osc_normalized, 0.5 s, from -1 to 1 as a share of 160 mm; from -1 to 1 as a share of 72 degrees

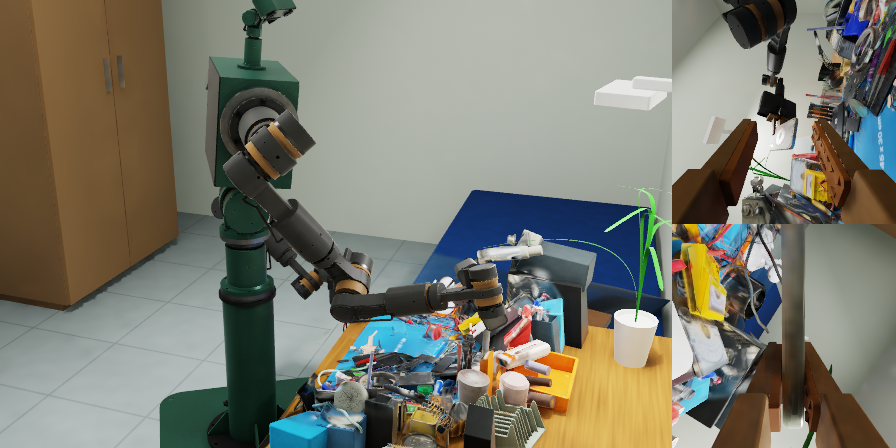R 475 -321 203, 27 93 -24, -43 34 84, 8. L 265 -86 115, 13 -95 27, -3 -28 -96, 30. Base. Head -30 60. Camera -170 -1791 922, 20 92 -34, 98 -22 0

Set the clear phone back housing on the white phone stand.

[0.429, -0.243, 0.050, -0.058, -0.148, 0.131, 1.00, 0.000, 0.000, 0.000, 0.000, 0.000, 0.000, 0.17, 0.000, 0.000, 0.000, 0.000, 0.000]
